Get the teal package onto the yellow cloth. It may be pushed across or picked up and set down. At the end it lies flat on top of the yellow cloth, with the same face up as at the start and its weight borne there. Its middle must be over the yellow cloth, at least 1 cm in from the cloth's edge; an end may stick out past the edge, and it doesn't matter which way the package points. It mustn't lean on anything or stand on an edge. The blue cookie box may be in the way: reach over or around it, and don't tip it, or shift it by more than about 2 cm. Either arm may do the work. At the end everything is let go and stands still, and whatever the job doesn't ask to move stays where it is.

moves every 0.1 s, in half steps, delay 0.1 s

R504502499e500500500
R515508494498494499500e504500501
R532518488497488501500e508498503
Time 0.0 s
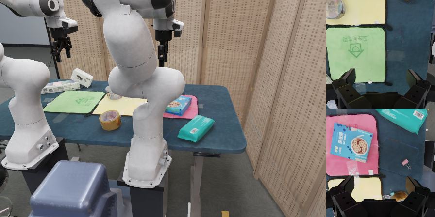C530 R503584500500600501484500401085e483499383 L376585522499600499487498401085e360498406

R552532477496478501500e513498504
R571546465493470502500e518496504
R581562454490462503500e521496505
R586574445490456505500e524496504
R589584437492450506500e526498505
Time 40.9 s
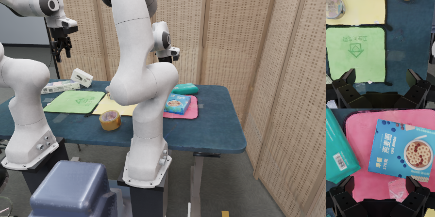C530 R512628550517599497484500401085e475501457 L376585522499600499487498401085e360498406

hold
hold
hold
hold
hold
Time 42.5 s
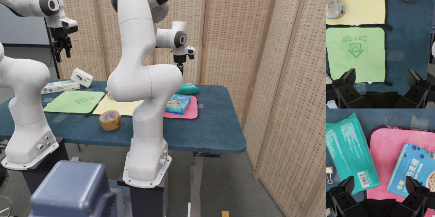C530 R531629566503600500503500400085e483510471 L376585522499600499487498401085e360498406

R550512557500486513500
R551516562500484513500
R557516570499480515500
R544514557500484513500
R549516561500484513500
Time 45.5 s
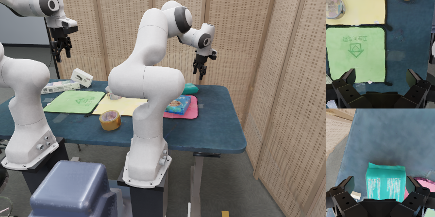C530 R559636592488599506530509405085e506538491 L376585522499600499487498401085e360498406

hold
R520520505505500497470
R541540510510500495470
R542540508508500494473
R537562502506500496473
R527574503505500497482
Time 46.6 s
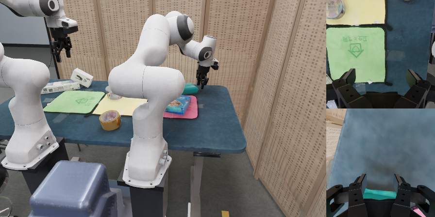C530 R565654592491599510530513406045e508546494 L376585522499600499487498401085e360498406

R475512498494500504500
R472500497492500506500
R467494491489504507500
R463492483487506508500
R457494477482510509500
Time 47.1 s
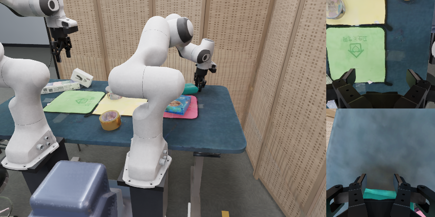C530 R561657592488599508531511406045e508548495 L376585522499600499487498401085e360498406

R448492472478512509500
R434490465476514509500
R422490461477514507500
R406488460480508504500
R395486456484504503500
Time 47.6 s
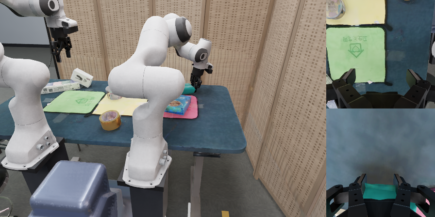C530 R551657590484599501526506404046e505547495 L376585522499600499487498401085e360498406

R387486453487498502500
R384486455489492501500
R388486458490486499500
R393486462492480497500
R396484463494474498500
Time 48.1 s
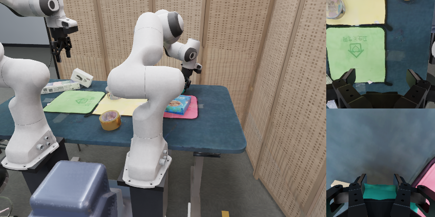C530 R532658588483598496533502406046e496542494 L376585522499600499487498401085e360498406

R398484463496472499500
R400484458496470499500
R402484454496470499500e468440470
R400486445496472499500e469438468
R402486439496474499500
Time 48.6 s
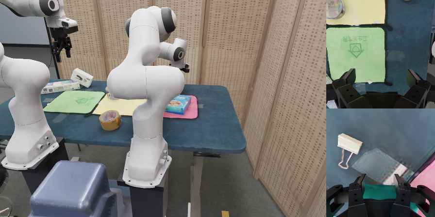C530 R513658587484599493550501413046e488537492 L376585522499600499487498401085e360498406

R407484431496478499500
R408484422496482499500
R414484416496486499500
R419482409498492499500
R418486398
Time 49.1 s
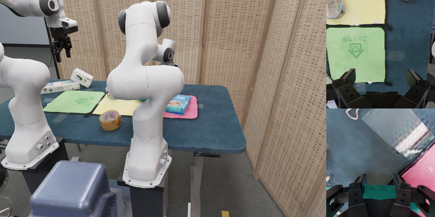C530 R498657580486599492559502419046e482530488 L376585522499600499487498401085e360498406

R417488390
R418490388494504500500
R417490390494508500500
R416490391496510501500
R415488395496510501500
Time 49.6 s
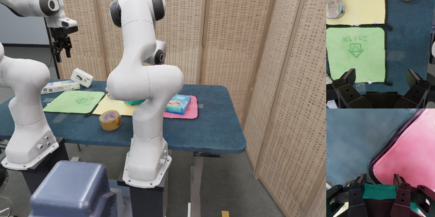C530 R484657567486599491560501420046e477521482 L376585522499600499487498401085e360498406

R413488396496510501500
R412488398496510501500
R417488409497508501500
R423488415497506501500
R455482438497506501500
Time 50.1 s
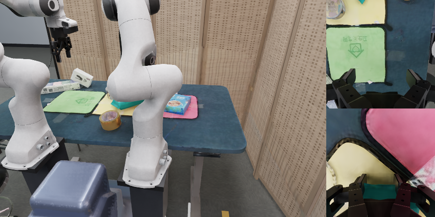C530 R470657555486599491559501419046e473515475 L376585522499600499487498401085e360498406

R484478461496506501500
R508458482498508499500
R521438494498508499500
R522410493498506499507
R519388487496506501507
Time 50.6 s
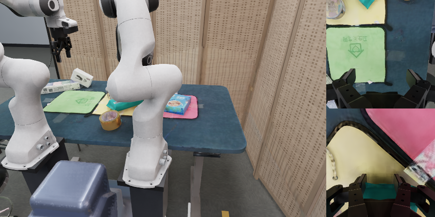C530 R469652554485599492558502419048e473511471 L376585522499600499487498401085e360498406

R512370483494504500523
R506360477494504498518
R503358473494504498529
R501360473494504498521
R501400471494504498512
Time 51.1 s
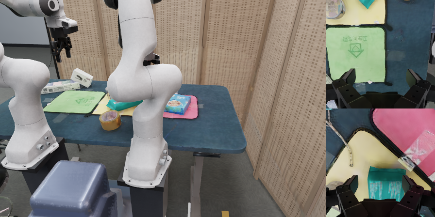C530 R470630555484598492558503419081e477504462 L376585522499600499487498401085e360498406

R505440474495506496500
R506474475493506496500
R508494475491504495500
R508500475491504495500
R508498477494504494500
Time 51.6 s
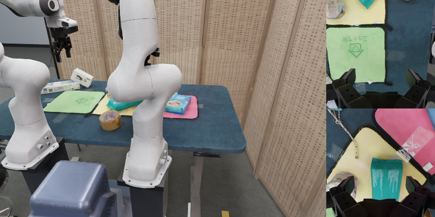C530 R469622554484598492558503418085e479500456 L376585522499600499487498401085e360498406

R506498481496504494500
R503496486
R501494490
R500492494
R501492498
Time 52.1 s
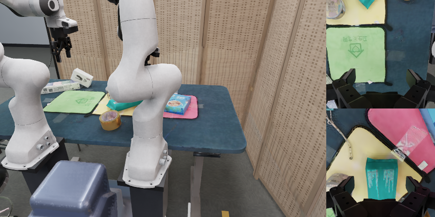C530 R470623552486599490556499417085e479500456 L376585522499600499487498401085e360498406

R501494498
hold
hold
hold
hold
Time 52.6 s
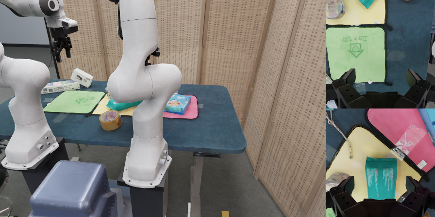C530 R470622552486598490556500417085e480499455 L376585522499600499487498401085e360498406

hold
hold
hold
hold
hold
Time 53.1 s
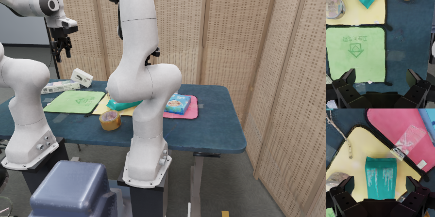C530 R470622552486598490556500417085e480499455 L376585522499600499487498401085e360498406

hold
hold
hold
hold
hold
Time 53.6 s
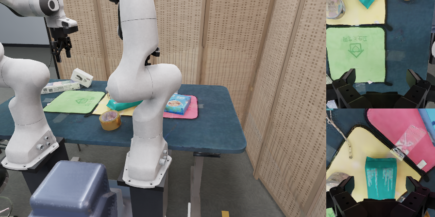C530 R470622552486598490556500417085e480499455 L376585522499600499487498401085e360498406

done
